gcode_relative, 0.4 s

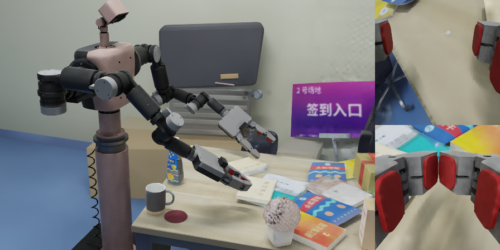R 697 -165 124, 71 44 -56, 47 -88 -10, 12. L 668 359 66, 83 -19 -52, -49 -68 -54, 103. Camera 993 -1679 931, -32 88 -34, 94 34 0

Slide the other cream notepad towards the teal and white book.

T1 G91 G1 X0.0 Y0.0 Z0.0 A0.0 B0.0 C0.0 S11.9
T2 G91 G1 X-13.5 Y-3.6 Z-3.8 A-4.9 B1.4 C2.0 S106.0
